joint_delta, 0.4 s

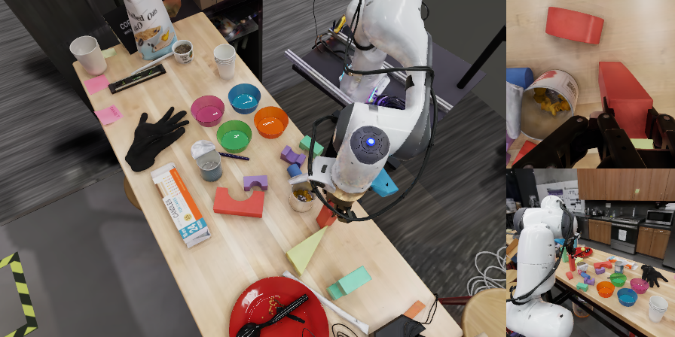R joints 12 19 19 -100 -7 118 53, 562 305 133, -2 0 -100, 34 94 -1, 29. Camera 922 392 962, -30 -34 -89, -74 67 -1

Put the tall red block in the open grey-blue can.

R498483496494507496492471
